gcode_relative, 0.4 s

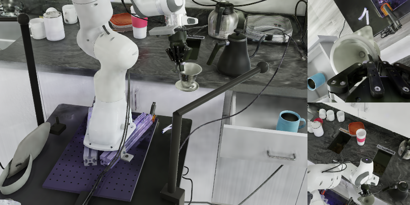R 251 -220 75, -33 -18 -93, 52 79 -34, 11. Camera -1092 -395 807, 81 17 -56, 21 -98 0

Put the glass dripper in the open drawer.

G91 G1 X-13.1 Y-57.5 Z-9.1 A-0.1 B0.4 C-1.3 S0.0
